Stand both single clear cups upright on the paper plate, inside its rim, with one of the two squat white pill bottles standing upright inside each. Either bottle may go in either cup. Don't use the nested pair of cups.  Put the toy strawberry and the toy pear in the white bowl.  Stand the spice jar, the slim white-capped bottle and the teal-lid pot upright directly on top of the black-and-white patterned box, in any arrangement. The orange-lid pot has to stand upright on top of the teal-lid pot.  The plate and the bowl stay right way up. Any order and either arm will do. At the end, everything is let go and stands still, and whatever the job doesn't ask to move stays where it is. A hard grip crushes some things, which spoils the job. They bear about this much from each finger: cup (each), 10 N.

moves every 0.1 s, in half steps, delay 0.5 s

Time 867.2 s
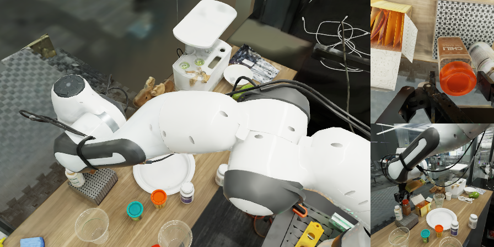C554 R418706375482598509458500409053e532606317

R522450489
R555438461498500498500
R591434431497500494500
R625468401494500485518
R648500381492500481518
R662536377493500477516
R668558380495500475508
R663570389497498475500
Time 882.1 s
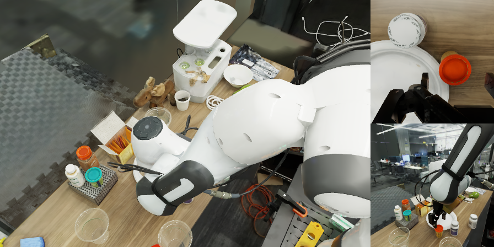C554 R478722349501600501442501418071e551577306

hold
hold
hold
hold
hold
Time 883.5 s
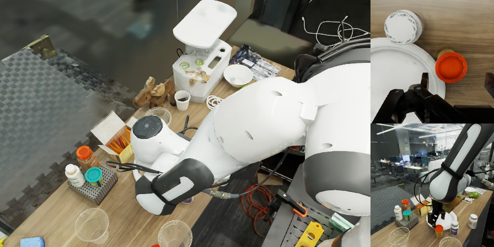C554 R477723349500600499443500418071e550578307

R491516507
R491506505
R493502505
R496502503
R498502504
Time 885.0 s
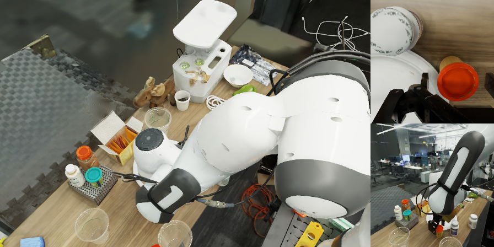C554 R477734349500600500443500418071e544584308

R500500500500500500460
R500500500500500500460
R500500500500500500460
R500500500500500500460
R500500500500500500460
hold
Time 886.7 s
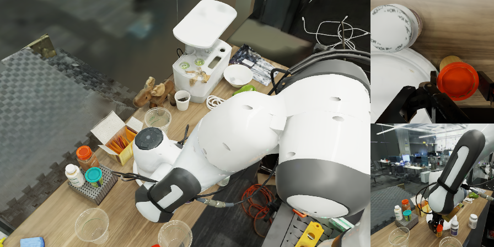C554 R474729350499600500443500418051e546582308

R354424542505484493490
R349446548505484491490
R363470549505486491490
R373484547505490491490
R406508543505492491490
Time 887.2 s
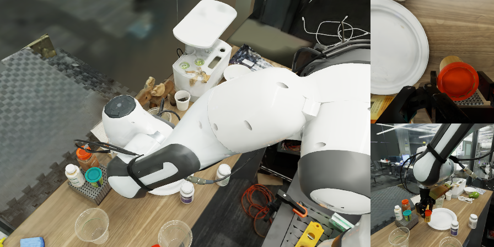C554 R455704352496600498450496413051e548580308

R433522538505496493490
R462522528505498493490
R481514520505498493490
R493502511503498492490
R497492506503498494490
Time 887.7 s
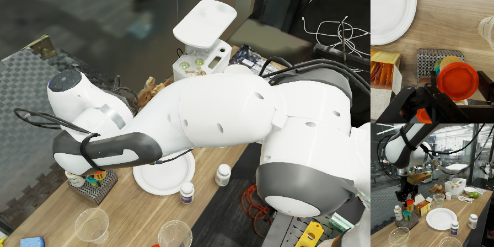C554 R431696358497600498457497410051e539592311

R501488504503500494490
R503490504503500494490
R503494504503500494490
R503498506
R501502504
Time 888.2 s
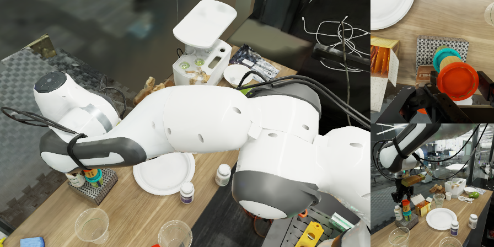C554 R426700361498600499458498409051e534600314

hold
hold
hold
hold
hold
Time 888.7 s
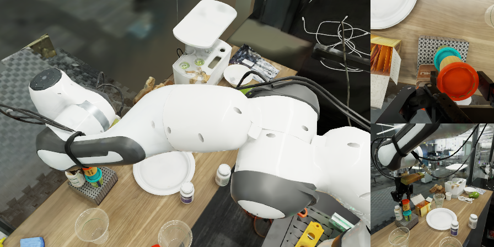C554 R426698361500600499459499409051e533601314

hold
hold
R502516500
R502532500
R502540500
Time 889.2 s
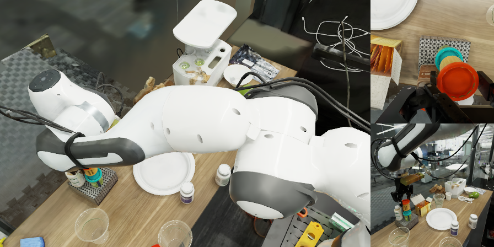C554 R426699361500600500458500409051e533602314

R500542502
R496530503
R492516503
R492506503
R490502503
R492504503
R494504503
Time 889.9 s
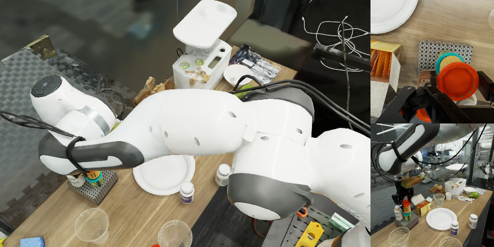C554 R428704361503600499458500409051e532603315

R498504502
R500504500
R502502498
R502502496
R502502496
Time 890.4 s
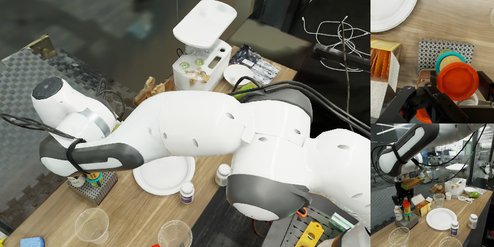C554 R426704361501600500458500409051e532604315

R502502496
R502502496
R502502496500500500514
R502502496500500500510
R502502496500500500510
R502500496
R502494498
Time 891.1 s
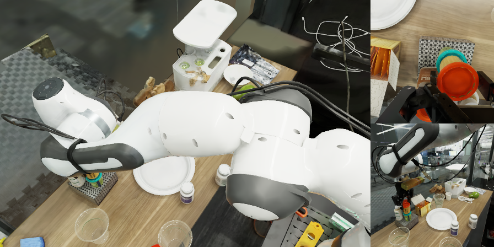C554 R426705362500600500458500409051e532604315

R500492498
R500490500
R500492500
R502494500
R504498500
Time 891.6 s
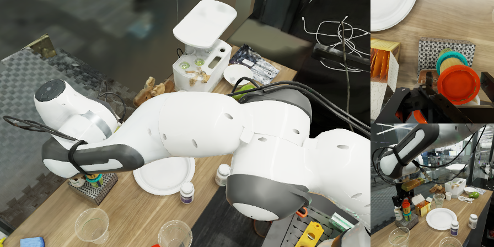C554 R427706362500600500458500409061e532604315

R504500500
R510476499
R514448498
R542432483484528498500
R571424467468556496500
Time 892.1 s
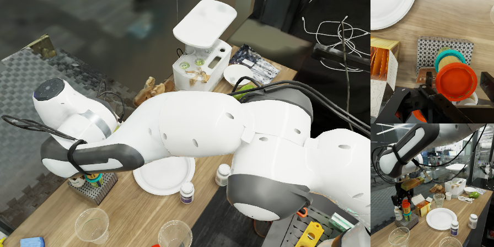C554 R426705361500600500458500409061e532603314

R590448459453586492521
R596474456443602491521
R592502457439610490520
R588518459437614490511
R578526455437616490500
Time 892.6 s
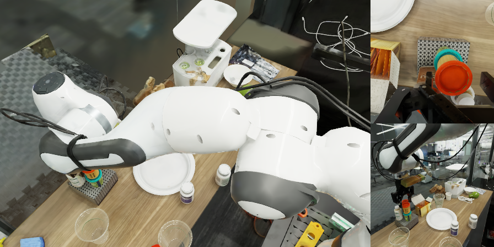C554 R429698360499600495449495414061e535599315

R568526454436616492500
R559532449438618492500
R553536446438618492500
R540546440439618490500
R530552435439616490500
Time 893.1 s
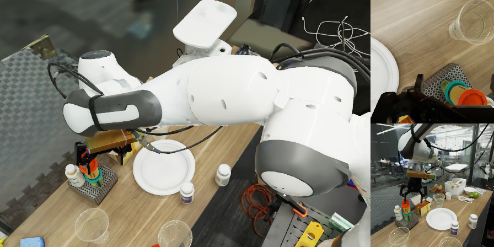C554 R444697353487591461407475472082e544588318

R501568430445602489500
R477580425451590490500
R454580432469558492500
R438582444483532492500
R436568464493514495500
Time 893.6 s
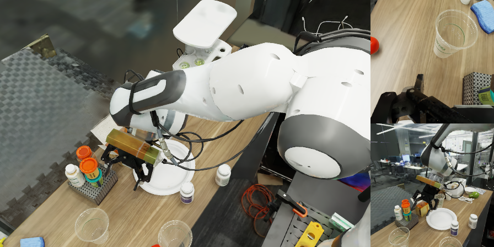C554 R451708343450570449420485558082e549582319

R434558480496508498500
R444538497498506498500
R457526507
R467516510
R472512511
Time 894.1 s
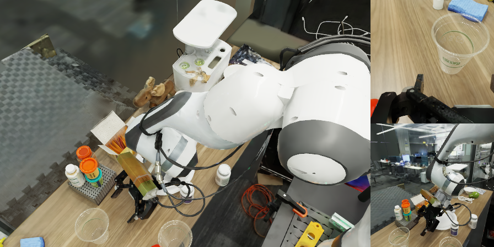C554 R448719330438564455440499580082e547584318

R475510509
R479510505
R486510502
R492506501
hold
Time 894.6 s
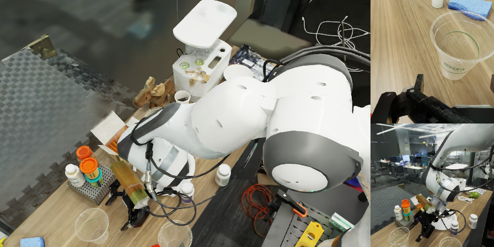C554 R444723329438564455441500581082e543589318

hold
R504496502
R504496500
R504496499
R504496497
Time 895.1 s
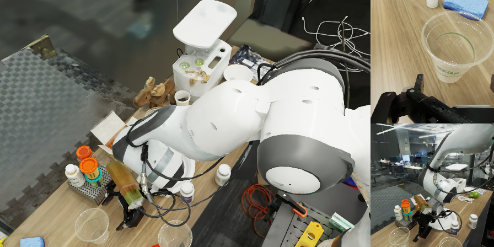C554 R441725329438565456443500582082e541591319

R504496497
R504496497
R504496499
R504496499
R504496499
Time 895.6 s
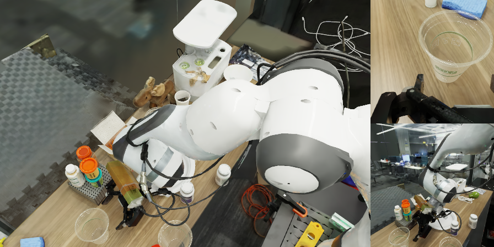C554 R441724329437564456443500582082e541591319

R504496499
R504496499
R504498499
R506498499
R506500499
R504500499
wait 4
R483512494
R468526486
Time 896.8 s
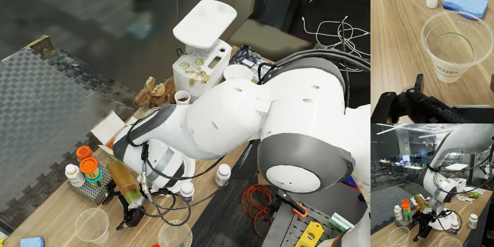C554 R441724329438564456443500582082e541591319

R450540478
R435556474
R431564475
R432568477
R439560484
R447550489500508500500
R458536499500508500500
R466526502500508500500
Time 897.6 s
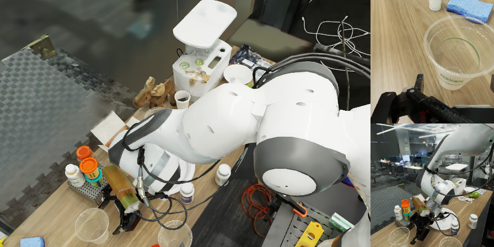C554 R436728324438564454440500580082e539594318

R481514504500508500500
R494506501500508500500
R498496500500508500500
R502486498500506500500
R500468498
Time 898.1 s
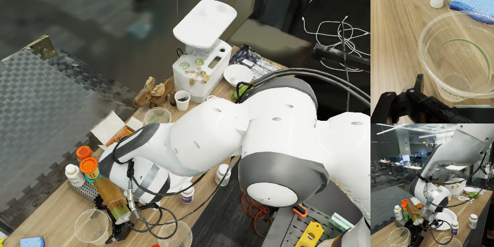C554 R432733322439564454440500580082e535600318

R500452498
R500444498
R502442498498506498500
R500442496499504496500
R500444496499504496500
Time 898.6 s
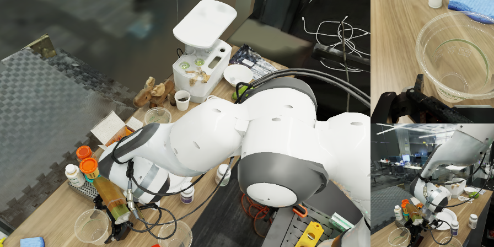C554 R432732322438564454440500580082e536599318

R500462496
R502480496
R504496497501504494500
R504506497501504494500
R500506496
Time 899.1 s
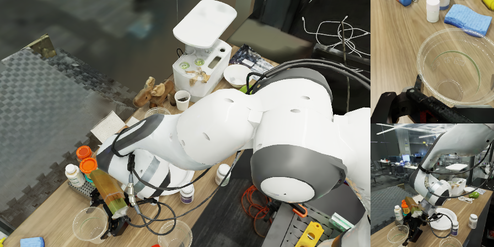C554 R431721323437563455441499581082e539593317

R498504498
hold
R498500504
R497500506
R498500504
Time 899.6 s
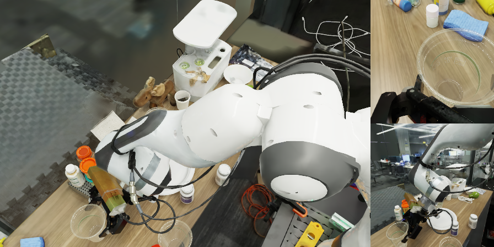C554 R431718322437564456442500582082e541590315

R496498501
R496498500
R496498498
R496498500
R496498500
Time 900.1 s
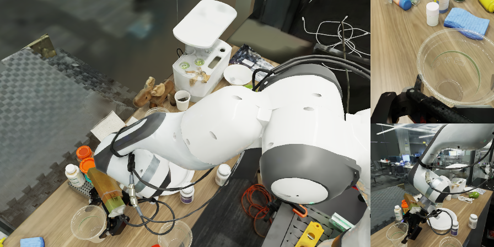C554 R432718322437565456443500582082e541590315

R496498500
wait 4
R514500518
R530496536
R560492572
R589486596
R612480617
R624474624496496503500
R630470623498494504500
R628470617498494504500
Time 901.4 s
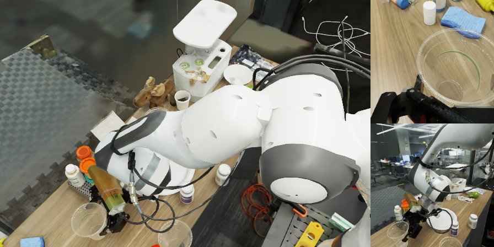C554 R434719328437566458444499583082e543589318

R622478608498494504500
R615486599498494504500
R595508576498494504500
R577528558498494504500
R549542528498494504500
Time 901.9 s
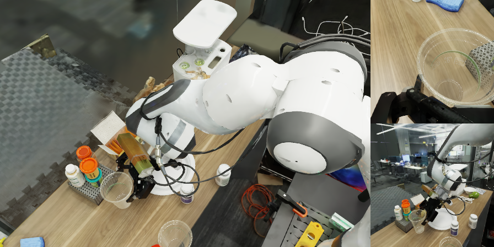C554 R452716353438566458444500583082e549586325

R525552507500494504500
R511542495500494504500
R499528492500494504500
R492512497499496506500
R490504499499498506500
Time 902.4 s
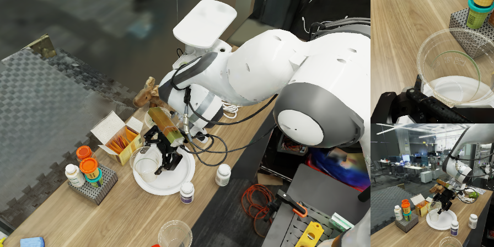C554 R469717370437565458445501583082e554585332

R490502499499498506500
R492504499499498506500
R492504499499498506500
R494504501
R496504501
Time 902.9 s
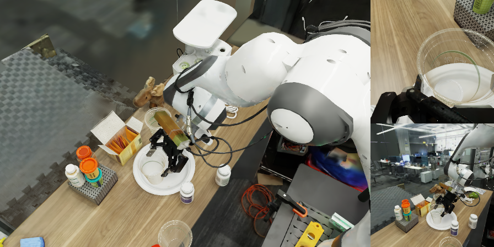C554 R472722370439566457443501582082e553587334

hold
hold
hold
hold
hold
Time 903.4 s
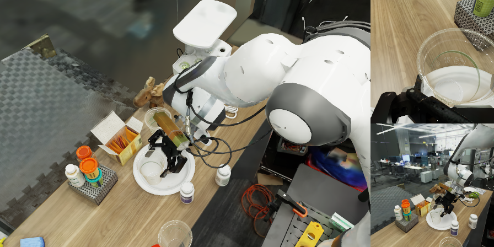C554 R471722369438565456442500582082e553588335

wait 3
R501506508
R500516516
R502528516
R502538514
R503546506
R502548502
R500546500
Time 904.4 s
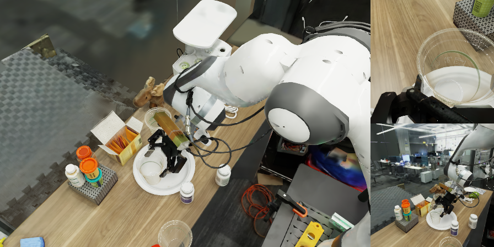C554 R470722370437564456443500582082e552589336

R500544500
R505528507
R510512513
R520494521
R525482525
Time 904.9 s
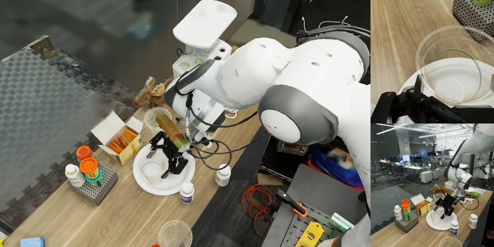C554 R471729371437564456443500582082e551592338

R537466529
R547452530
R557438529
R563430526
R555444511
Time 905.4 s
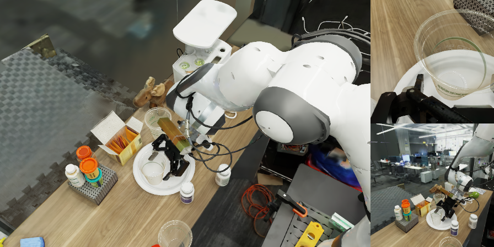C554 R473732374436564457444500583082e551594340

R541462497497498496500
R528480485497498494500
R522490483497498492500
R520494482497498492500
R518494484497498492500
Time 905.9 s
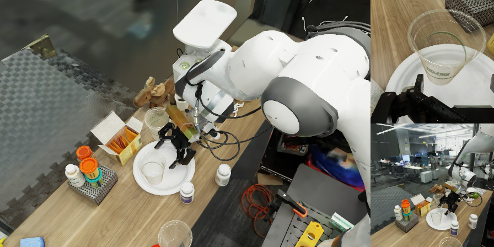C554 R479724381435563457443497582082e554591341

R514492488499498494500
R509492493
R504494497
R504498500
hold
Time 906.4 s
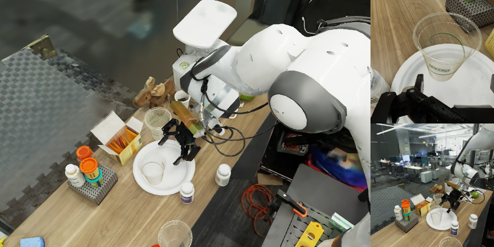C554 R481722380436563456443499582082e556588340

R501506504
R500506504
R498504504
R498504502
R498504502
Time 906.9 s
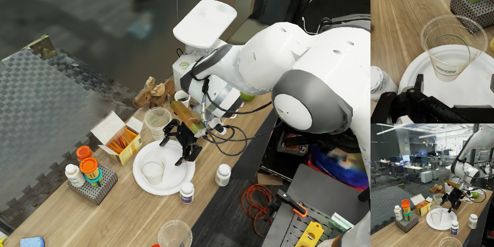C554 R483721379437564456442500582082e557587339

R498504502
R498504502
R498504502
R498504502
R498504504
R498504504
R498504504
R498504502
R498504502
R496502501
R496502501
R496500501
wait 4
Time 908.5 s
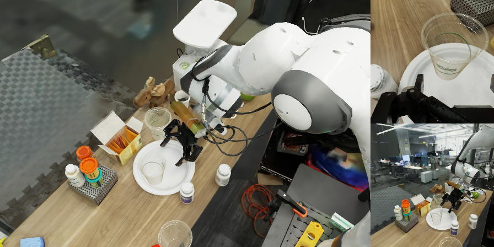C554 R483721379438564456443500582082e557587339

R505476493
R510450485
R529428443
R551412402
R575430354
R591452324
R597480308
R595502304
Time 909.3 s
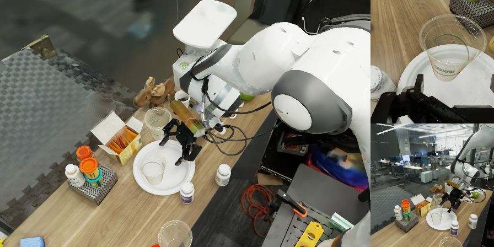C554 R482718377437564456442499582082e559583336

R588518311
R579526320
R553530347
R532532373
R507528414
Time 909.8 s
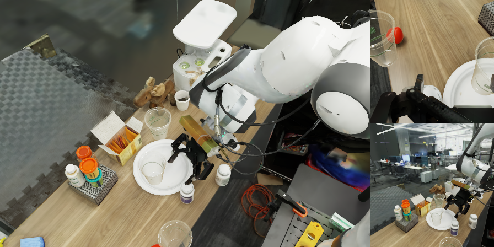C554 R493714352438565455441501581082e566573327

R493526445
R491518475
R497512492
R498506502
R500502504
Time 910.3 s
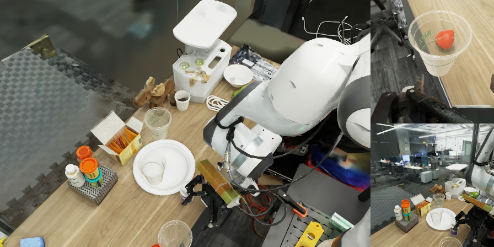C554 R501722324438564455442501581082e567570320

R500500504
hold
hold
hold
hold
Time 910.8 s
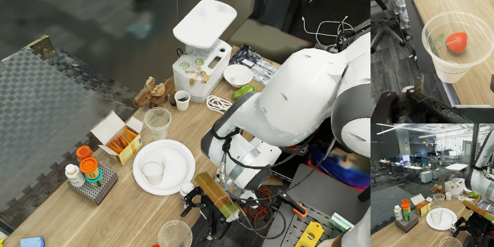C554 R500724320438564454441501581082e564571319

R502498496
R502498496
R502498496
hold
hold
